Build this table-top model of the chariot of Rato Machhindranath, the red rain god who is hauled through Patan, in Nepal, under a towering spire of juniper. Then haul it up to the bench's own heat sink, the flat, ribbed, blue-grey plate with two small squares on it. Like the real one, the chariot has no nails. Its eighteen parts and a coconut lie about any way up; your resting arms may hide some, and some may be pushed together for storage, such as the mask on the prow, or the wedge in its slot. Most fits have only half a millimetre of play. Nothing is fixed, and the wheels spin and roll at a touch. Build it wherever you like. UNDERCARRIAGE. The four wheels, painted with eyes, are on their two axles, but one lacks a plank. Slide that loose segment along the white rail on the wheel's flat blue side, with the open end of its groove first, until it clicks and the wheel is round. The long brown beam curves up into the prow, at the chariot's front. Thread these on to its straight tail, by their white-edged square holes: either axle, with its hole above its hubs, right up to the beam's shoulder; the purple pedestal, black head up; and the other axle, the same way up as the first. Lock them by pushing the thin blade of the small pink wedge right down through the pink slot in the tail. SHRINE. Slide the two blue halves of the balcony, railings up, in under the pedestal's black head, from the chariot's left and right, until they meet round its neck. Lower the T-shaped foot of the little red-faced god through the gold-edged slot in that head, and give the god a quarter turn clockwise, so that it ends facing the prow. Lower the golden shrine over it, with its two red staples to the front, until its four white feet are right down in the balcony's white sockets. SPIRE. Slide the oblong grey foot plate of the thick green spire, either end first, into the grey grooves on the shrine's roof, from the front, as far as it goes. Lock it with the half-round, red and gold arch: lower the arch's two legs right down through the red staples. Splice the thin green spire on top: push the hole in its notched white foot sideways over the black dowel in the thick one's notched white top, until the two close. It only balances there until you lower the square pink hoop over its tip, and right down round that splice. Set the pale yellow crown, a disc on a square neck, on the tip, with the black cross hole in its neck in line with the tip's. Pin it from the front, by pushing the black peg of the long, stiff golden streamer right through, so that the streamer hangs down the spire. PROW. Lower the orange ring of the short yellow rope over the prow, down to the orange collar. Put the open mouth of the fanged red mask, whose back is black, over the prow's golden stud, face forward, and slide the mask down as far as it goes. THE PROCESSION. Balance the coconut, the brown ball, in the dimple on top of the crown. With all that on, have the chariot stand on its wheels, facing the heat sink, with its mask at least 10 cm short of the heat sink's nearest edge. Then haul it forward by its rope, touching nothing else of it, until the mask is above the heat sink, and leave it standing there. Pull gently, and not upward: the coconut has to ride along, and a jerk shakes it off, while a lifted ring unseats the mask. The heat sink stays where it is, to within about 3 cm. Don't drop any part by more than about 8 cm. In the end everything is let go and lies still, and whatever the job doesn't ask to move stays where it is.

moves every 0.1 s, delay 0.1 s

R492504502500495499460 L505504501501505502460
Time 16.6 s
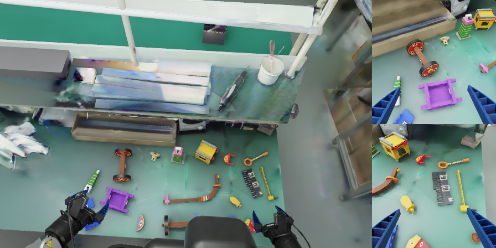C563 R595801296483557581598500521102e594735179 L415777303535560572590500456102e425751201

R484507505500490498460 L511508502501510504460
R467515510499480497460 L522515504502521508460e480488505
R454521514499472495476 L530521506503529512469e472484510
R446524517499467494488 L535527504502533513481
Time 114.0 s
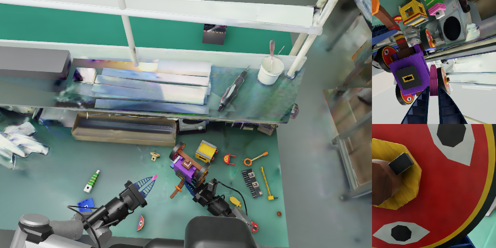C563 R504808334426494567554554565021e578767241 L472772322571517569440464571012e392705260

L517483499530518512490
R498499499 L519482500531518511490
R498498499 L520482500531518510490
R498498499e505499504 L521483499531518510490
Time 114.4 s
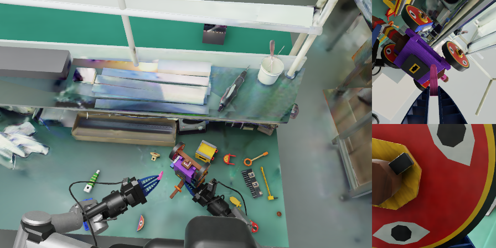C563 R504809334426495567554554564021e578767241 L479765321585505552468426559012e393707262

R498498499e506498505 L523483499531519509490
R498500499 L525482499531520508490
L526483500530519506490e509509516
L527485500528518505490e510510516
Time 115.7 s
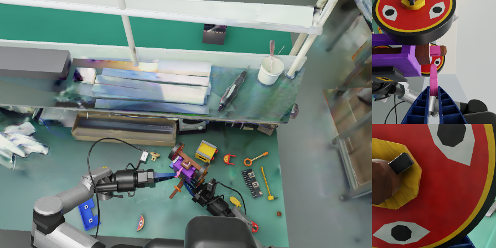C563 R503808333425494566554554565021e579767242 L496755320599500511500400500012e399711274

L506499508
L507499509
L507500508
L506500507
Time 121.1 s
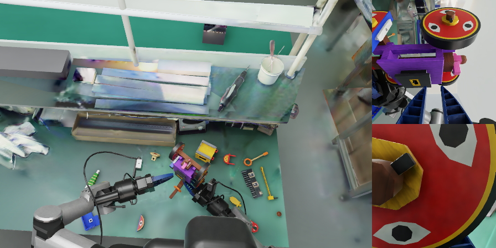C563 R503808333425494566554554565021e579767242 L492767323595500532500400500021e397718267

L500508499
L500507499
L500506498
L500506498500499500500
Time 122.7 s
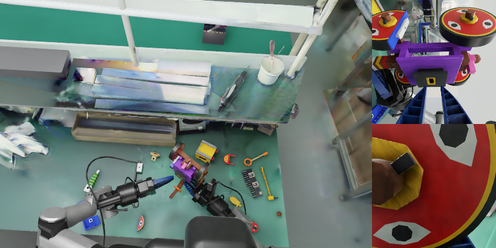C563 R503808333425494566554554565021e579767242 L492774323594500535500400501021e398724267

L500504499
L500502500
hold
hold
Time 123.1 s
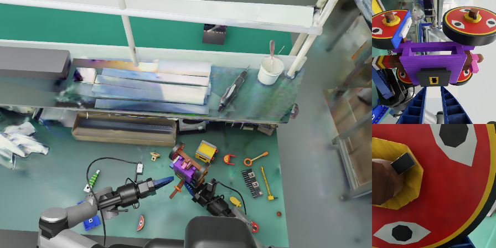C563 R503808333425494566554554565021e579767242 L493775323594500535500400501021e399725267

hold
L499500500500500500540
L499500500500500500540
L499500500500500500540
L500500500500500500529
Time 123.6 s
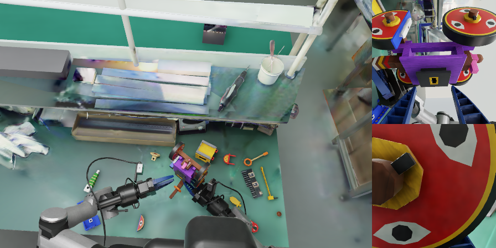C563 R503808333425494566554554565021e579767242 L493775323594500535500400501059e399725267

L500500500500500500517
L500500500500500500506
hold
hold
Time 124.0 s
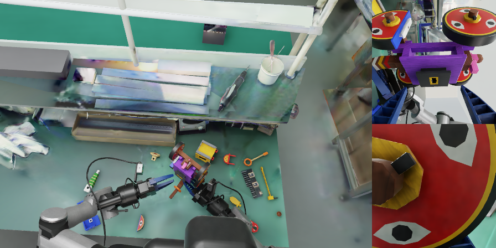C563 R503808333425494566554554565021e579767242 L492775323594500535500400501081e399725267

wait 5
L506500502
L512500504
L518499506
L521498507
L519498506
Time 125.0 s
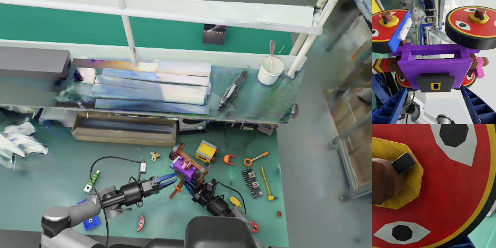C563 R503808333425494566554554565021e579767242 L497776325593501536500400501081e400726268

L515498504
L507498502
L503498501
hold
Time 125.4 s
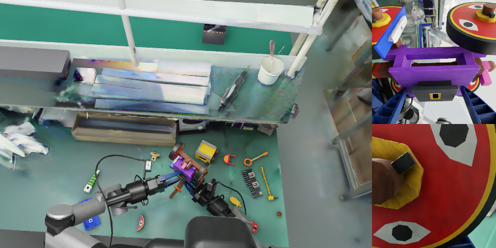C563 R503808333425494566554554565021e579767242 L501775326593500535500400501081e402728270

hold
L501499500500500500461
L501499500500500500461
L501499500500500500473
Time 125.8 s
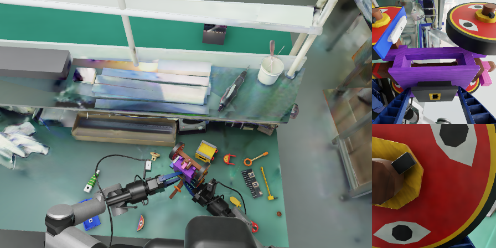C563 R503808333426494566554554565021e579767242 L502775326593500535500400501063e402728270

L500500501500500501487
L500500500500500501487
L499500500500500500487
hold
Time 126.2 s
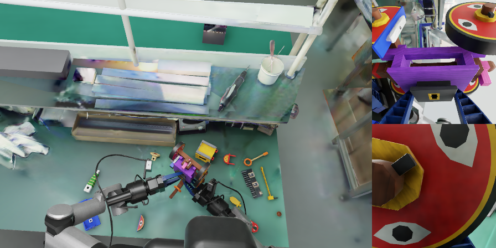C563 R503808333426494567554554565021e579767242 L502775326594501535500400501056e402728270

hold
hold
hold
R500500500500500500516
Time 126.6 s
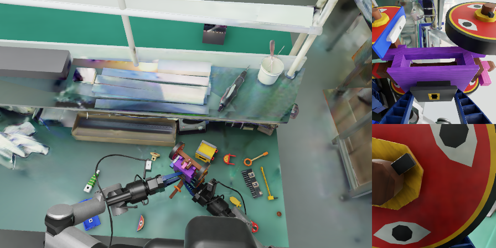C563 R503808334426494567554554565021e579767242 L502775326594501535500400501056e402728270

R500500500500500500516
R500501500500500500512
R501504500 L502496500
R501504500 L502496500
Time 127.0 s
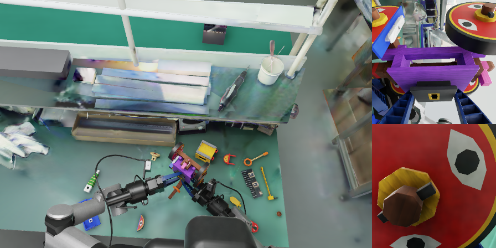C563 R503807333425493566553554565036e579767242 L501776326593502536501400502056e402728270

R501502500 L502496500
L502497500
L501498500
hold
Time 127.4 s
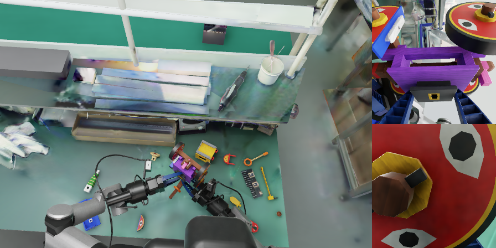C563 R503808333425494566553554565036e579767242 L502775326593501536501400501056e402728270

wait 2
R505501496498500499500
R509502492497500498500
R518502481495500495500 L497502500499498501490
R525503473493500492500 L494504500497496503490
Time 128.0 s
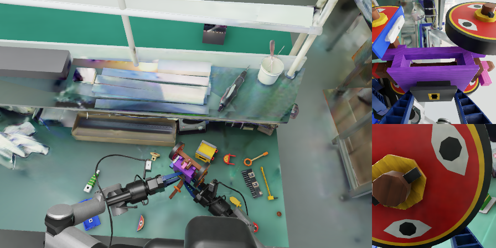C563 R506808332426498567555555563036e584766238 L502775326593501536501400501056e401728270

R536501466492499489500 L489508500493493505490
R542499464492498487500 L486509500490492506490
R549492473495496483500 L482511499486489507490
R552486483497493479500 L480513499484486509490
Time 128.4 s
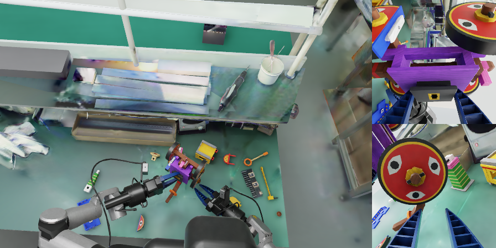C563 R522809321427518566564551558036e605757229 L498778326589511544506401513056e398725265

R556479496499491476500 L478516498480483510490
R557475502501490475500 L478516499479482509490
R533483503502494485500 L485509496485489505490
R533484506501494485500 L485509495481487504490e514557425
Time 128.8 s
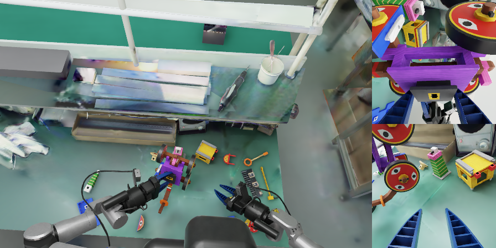C563 R544802320430541558571530564036e628732236 L489784327575535557513409539056e394724253

R545481508499492480500 L481515497475481506490e530575422
R557476517502491475500 L466518505470471508490e537570436
R553477515502491477500 L453521510466465510490e535552466
R538483512501494483500 L461519506466465506490e530538493
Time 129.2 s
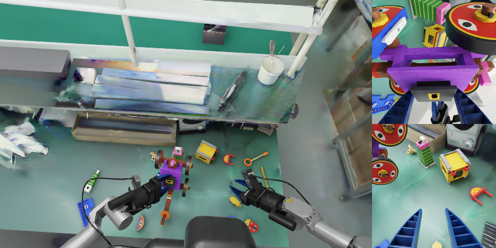C563 R563796324439560552570510571036e635709246 L487789324562556555507426567056e401742237

R526487509501496488500 L475513503469469501490e524527514
R510493504501497495500 L489509501475475497490
R502496502 L494509500477476495490
L495511500479474493490
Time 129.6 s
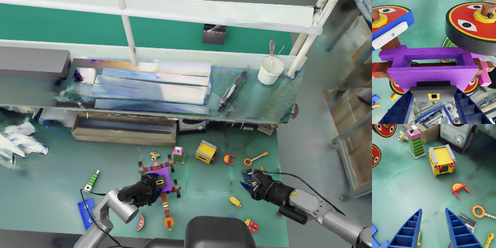C563 R572791327445567550566499575036e635696251 L477795324540579547471462588056e411753239

L497511500481472492490
L499511499485471492490
L502511499488470493490
L507511498491468493490
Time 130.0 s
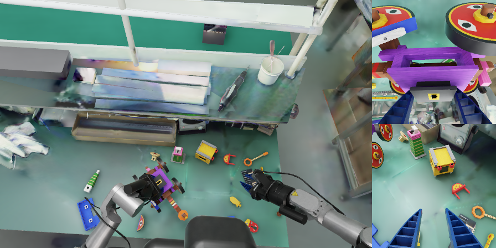C563 R572791327445567550566499575036e635696251 L475799325532585542433488573056e420760243

L512511496493468494490
L516511495495468496490
L519512495497468498490
L522511496499473498490
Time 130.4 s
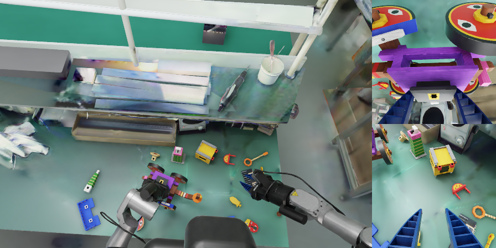C563 R571791327445567550566499575036e635696251 L478803325515586548405499532056e436768241

L522512495499476499490e530506504
L518512495498480500490e519503510
L518511497499485501490
L514509498500489501490
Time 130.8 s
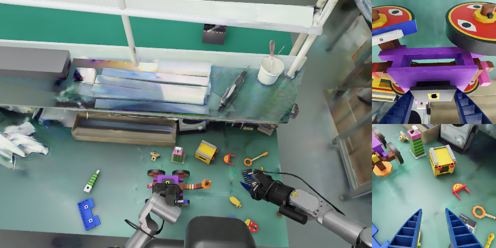C563 R571791327445567550566499575036e635696251 L485807325499586550400500498056e448771242

L512509496499493501490e505500511
L506507497499496501490e492498514
L502506499
L499504498
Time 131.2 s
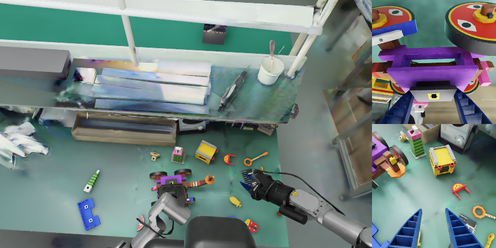C563 R571791327445567550566499575036e635696251 L489809325494586550401500488056e451771245

L500503497
L499502498
L499502498
L499502497
L499502497
L500501498
hold
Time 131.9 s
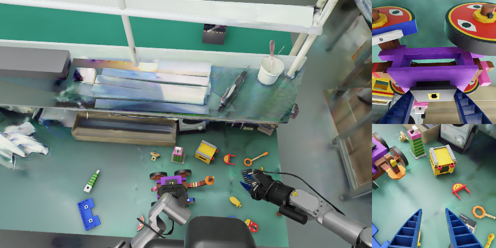C563 R571791327445567550566499575036e635696251 L489810324494587550401500489056e451771245

hold
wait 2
L500503500
L500506500500501499490
L500510499
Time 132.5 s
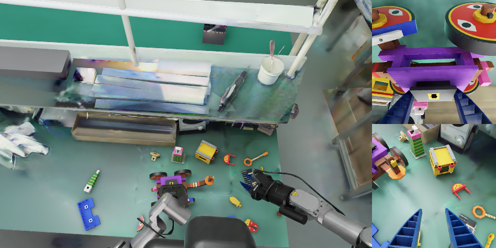C563 R571791327445567550566499575036e635696251 L489811324494586550401500489056e451771245

L499512498e489499500
L499509499e490499502
L500505500
hold
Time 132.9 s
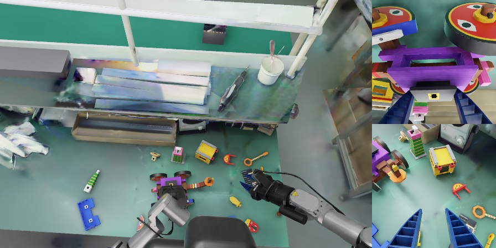C563 R571791327445567550566499575036e635696251 L489814324495587550401500489056e448771245

hold
hold
hold
L500501500501500500518
L500501499501500500518
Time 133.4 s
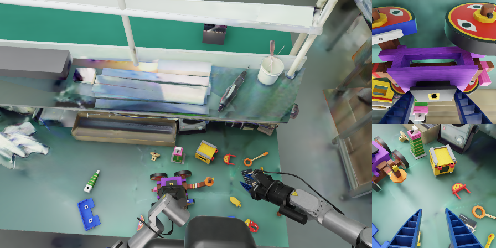C563 R571791327445567550566499575036e635696251 L489815324495586550401500490057e448771245

L499501498500500500514
hold
hold
hold
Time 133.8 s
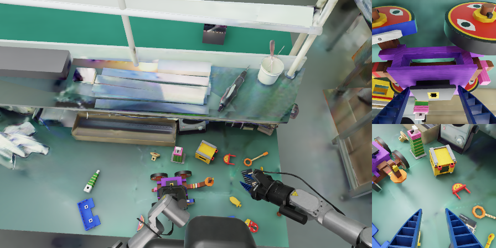C563 R571791327445567550566499575036e635696251 L489815324495586551401501490072e448771245

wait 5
L500495498
L501491495
L501484488
L501479482499501500500
L496484470495502500500
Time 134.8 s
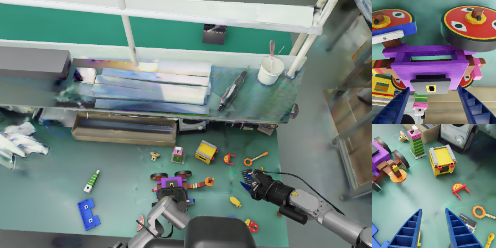C563 R571791327445567550566499575036e635696251 L489810321495586550401500489072e447771243

L491492461492503500500
L483507451488505501500
L477516445485506501500
L469522445481506501500
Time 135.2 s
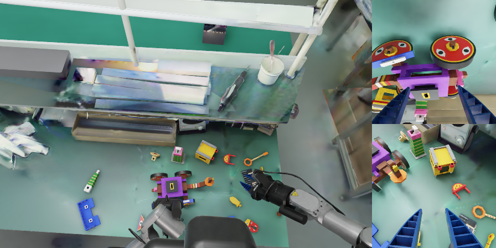C563 R571791327445567550566499575036e635696251 L485809304497592539400499495072e443770237

L465524449479506502500e480491473
L457527461476507502500e471489496
L454530469473508502500
L449529492475509504500
